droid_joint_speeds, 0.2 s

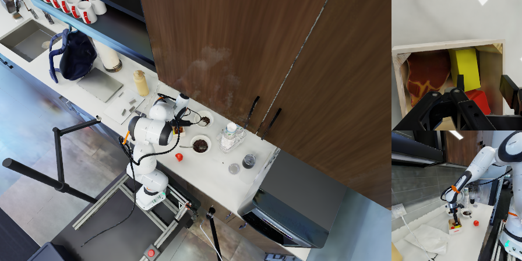R joints 16 12 11 -132 13 126 -43, 372 236 78, -37 6 -93, -79 51 35, 43. Camera -59 -449 1602, 32 32 -89, 71 -70 0

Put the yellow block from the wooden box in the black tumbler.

[0.06, -0.15, 0.00, -0.19, -0.10, 0.25, 0.04, 0.50]
